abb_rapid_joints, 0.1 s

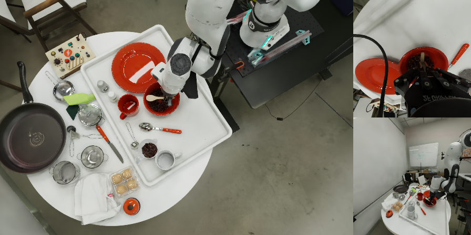R joints 12 31 -10 -140 -31 180 61, 487 39 59, 15 -8 -99, 44 90 0, 10. Camera 626 363 1158, -12 -19 -97, -86 51 0
MoveAbsJ [11.6,30.7,-9.7,-140.5,-30.9,180.5,60.9], vmax, fine, tool0;
g_MoveTo 10.1;

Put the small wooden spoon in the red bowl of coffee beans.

MoveAbsJ [13.6,32.6,-11.7,-140.0,-31.6,182.4,61.0], vmax, fine, tool0;
g_MoveTo 0.0;
